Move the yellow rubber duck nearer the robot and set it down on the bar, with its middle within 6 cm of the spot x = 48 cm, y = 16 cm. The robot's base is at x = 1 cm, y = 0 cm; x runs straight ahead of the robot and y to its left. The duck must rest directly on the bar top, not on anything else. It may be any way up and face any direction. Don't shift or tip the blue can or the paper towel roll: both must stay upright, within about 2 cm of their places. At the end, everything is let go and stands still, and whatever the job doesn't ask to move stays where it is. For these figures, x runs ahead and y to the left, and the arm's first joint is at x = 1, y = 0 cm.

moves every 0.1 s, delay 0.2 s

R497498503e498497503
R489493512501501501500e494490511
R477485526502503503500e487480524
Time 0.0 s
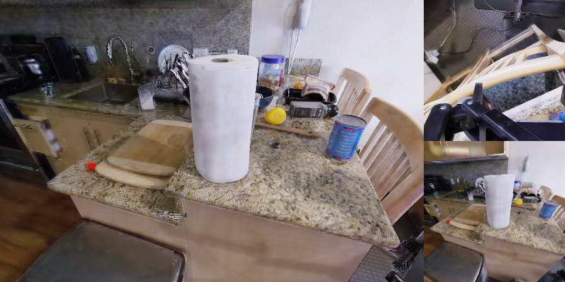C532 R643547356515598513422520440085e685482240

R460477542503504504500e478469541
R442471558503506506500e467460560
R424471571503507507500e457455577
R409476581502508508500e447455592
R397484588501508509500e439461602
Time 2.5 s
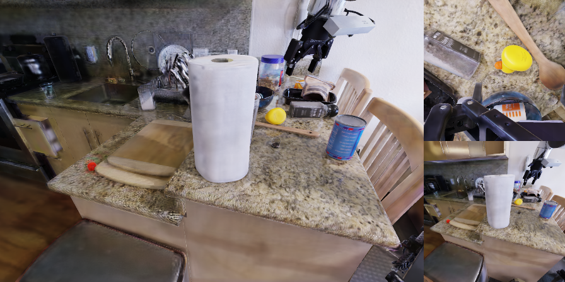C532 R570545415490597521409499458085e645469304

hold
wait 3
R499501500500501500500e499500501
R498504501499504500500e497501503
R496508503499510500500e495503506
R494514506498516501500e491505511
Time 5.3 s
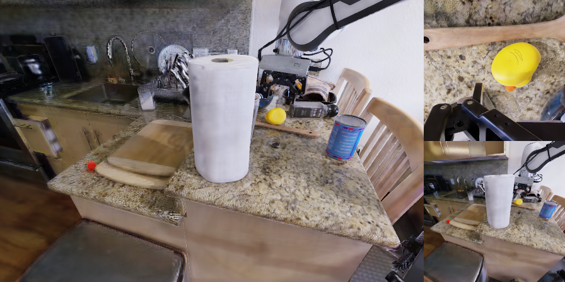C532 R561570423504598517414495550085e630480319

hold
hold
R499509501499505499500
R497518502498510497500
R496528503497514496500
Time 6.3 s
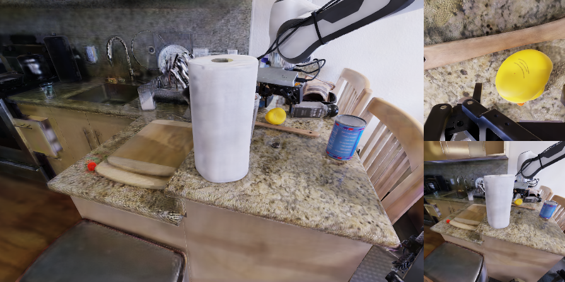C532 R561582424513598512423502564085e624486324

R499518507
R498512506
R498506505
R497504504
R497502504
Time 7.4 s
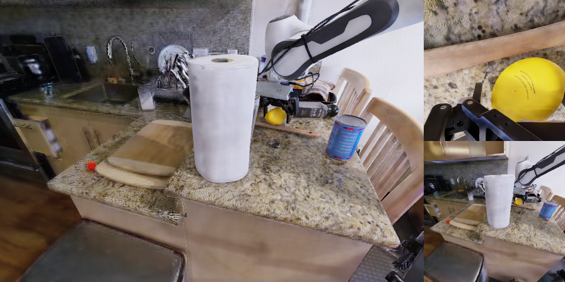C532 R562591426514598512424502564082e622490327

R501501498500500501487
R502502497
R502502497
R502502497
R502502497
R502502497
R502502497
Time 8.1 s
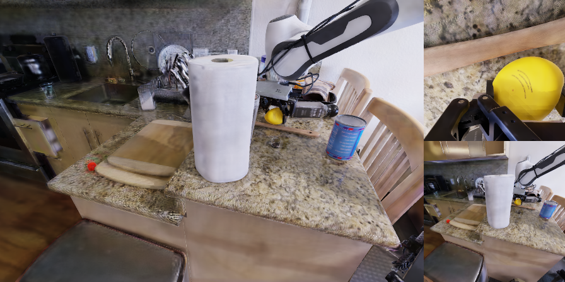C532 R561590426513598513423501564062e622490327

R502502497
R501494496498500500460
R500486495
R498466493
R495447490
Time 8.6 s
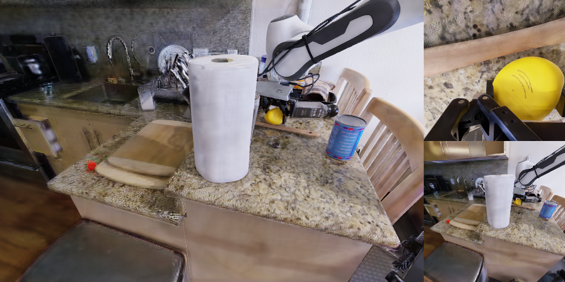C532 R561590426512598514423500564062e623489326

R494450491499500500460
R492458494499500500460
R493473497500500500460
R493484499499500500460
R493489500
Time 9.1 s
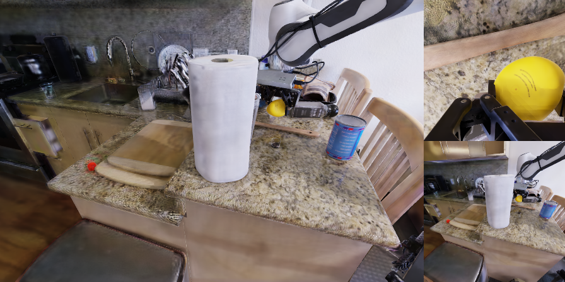C532 R562580424512598513424501565059e625486324

R493490500
R493490501
R493492501
R495495502
R496500502
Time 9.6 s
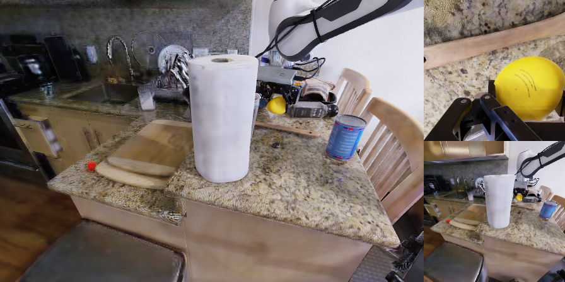C532 R561577424512599512424501565059e625486324

R498503502
R500504502
R501503502
R501501502
R501499502
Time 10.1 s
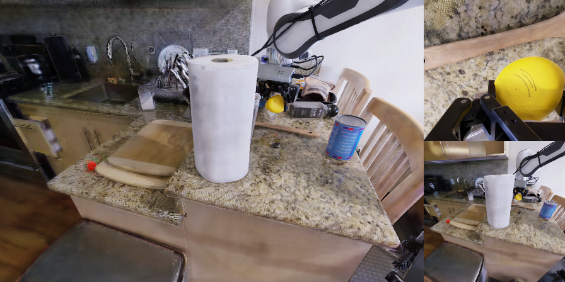C532 R560577424512599512424502565059e624486324

R501498501
R501498501
hold
hold
hold
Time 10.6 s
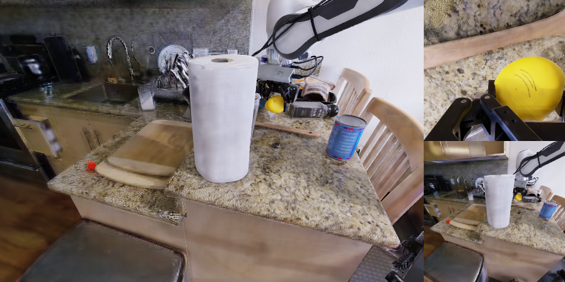C532 R560577424512599512424502565059e624487324

hold
R501500487500497500490
R502500475500495500490
R504500461500493500490
R507498450501492500490
R510497443501491501490
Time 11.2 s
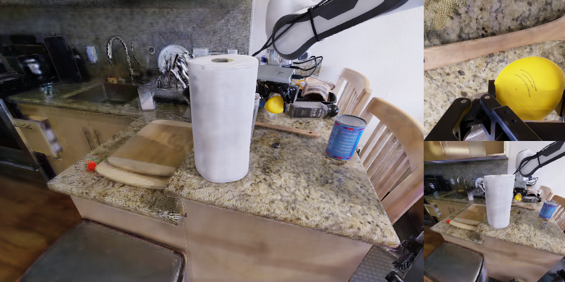C532 R559578421513599511422503562059e625485322

R511496453502492501490
R513496452502492500490
R514497451503491500490
R514498446503490500490
R512498455503492500490
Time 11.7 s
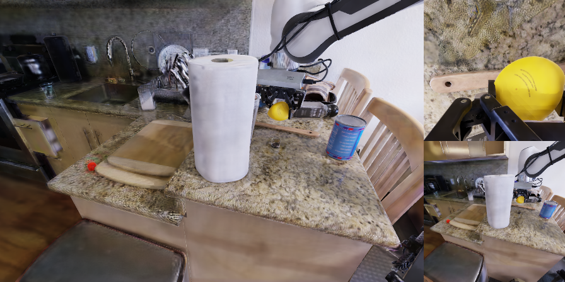C532 R559577406511599511417503555059e629478314

R513498453503491500490
R513497452503491501490
R513498448503490501490
R512498457503492501490
R512498456503491500490
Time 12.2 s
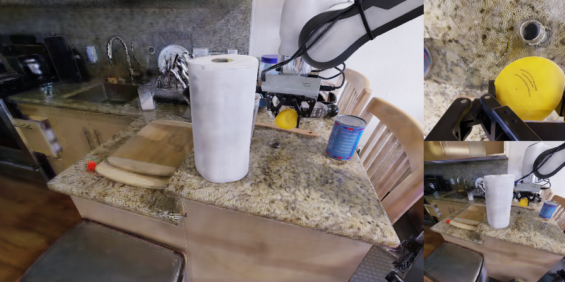C532 R560577390510599511412503547059e635473305

R512498454504491500490
R512498450504490500490
R511498458504491501490
R512502458504491501490
R512507458504491501490
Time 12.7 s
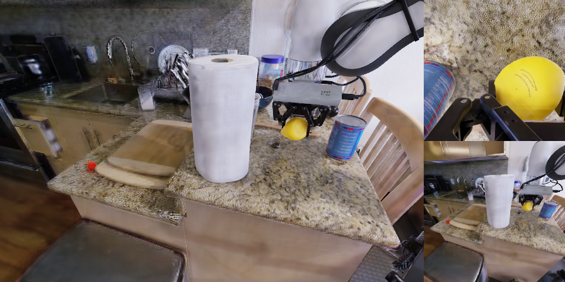C532 R561577374509599512408504539059e641469298

R513513454504490501490
R511511464504491501490
R511517473504493501490
R510523482504494501490
R509526489504495501490
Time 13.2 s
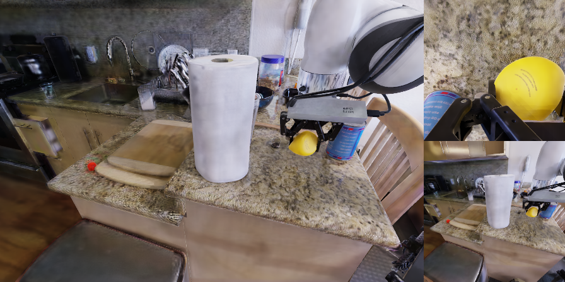C532 R562581361507599512405503531059e646467292

R507526492503496500490
R505520495503497500490
R502515497503498500490
R501510498503498501490
R500507499503499501490
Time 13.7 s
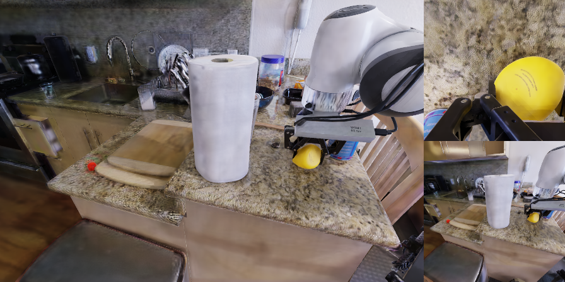C532 R564588358507599513404503528059e646467292

R501505499503499501490
R501504499503499500490
R501504499503499500490
R501504499503499500490
R501504498503500500526
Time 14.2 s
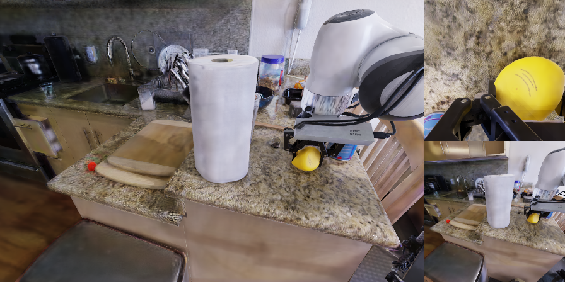C532 R564589359506599513404503527058e646467292

R502503499502500500526
R502502499501501501526
R502501500501501501519
R502499501501501500510
R501497501
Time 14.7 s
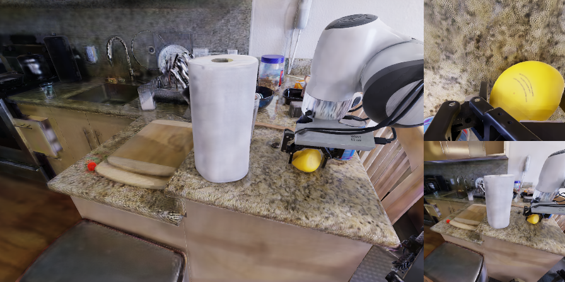C532 R564591358506599516404502527083e646467292

R501496501
R500496500
R501497500
R500497500
R501498500
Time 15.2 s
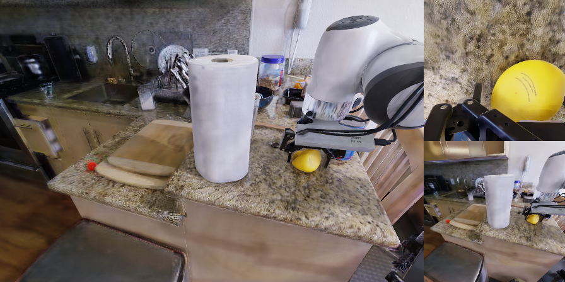C532 R564591358506598516404501527085e646467292

hold
hold
R501493498
R500486497
R499473495
R497461493
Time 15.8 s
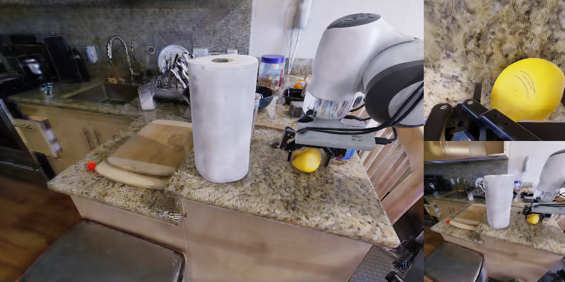C532 R564589358506598517404501527085e647467290

R496454492
R494451490
R495465490497499501500
R495480491497499501500
R495493493496498501500
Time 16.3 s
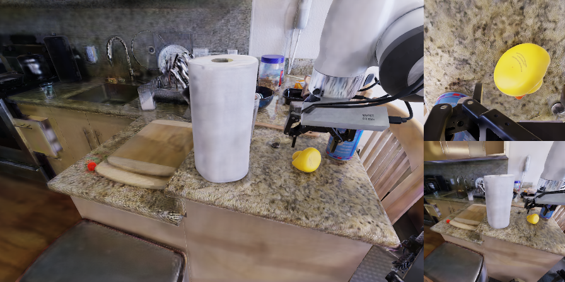C532 R564574357507598519404501528085e652466286

R495501494496498500500
R494503494496498500500
R494503494496498500500
R494502496496498500500
R495502498
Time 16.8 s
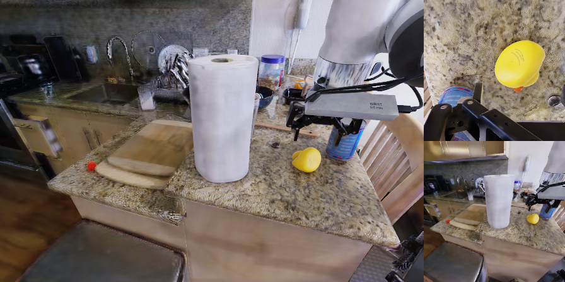C532 R564572356506598518404501528085e654465284

R496501501
R497501503
R499501503
hold
hold
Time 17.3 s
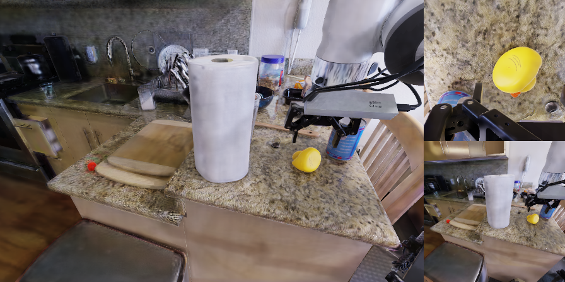C532 R563573355506599516404502526085e653465285

hold
hold
hold
hold
hold
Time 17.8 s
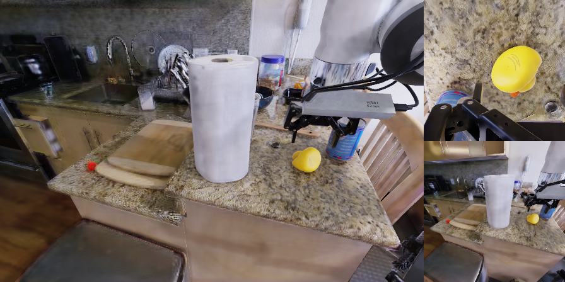C532 R563573356506599515404502526085e653465286

hold
hold
hold
hold
hold
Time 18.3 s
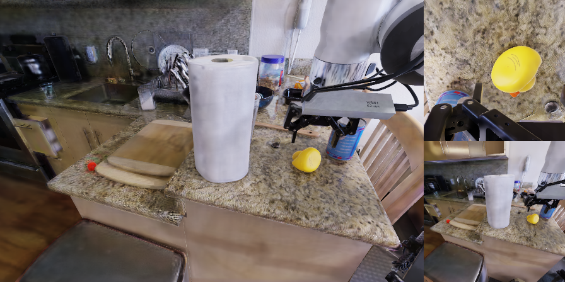C532 R563573356506599515404502526085e653465286

hold
hold
hold
hold
hold
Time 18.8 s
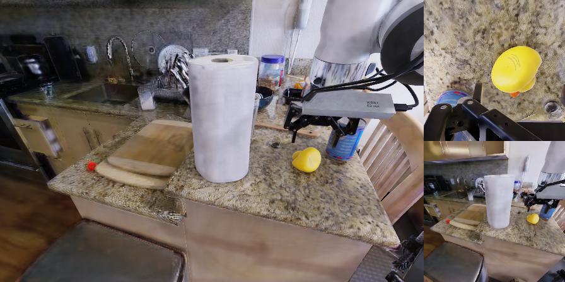C532 R563573356506599515404502526085e653465286

done
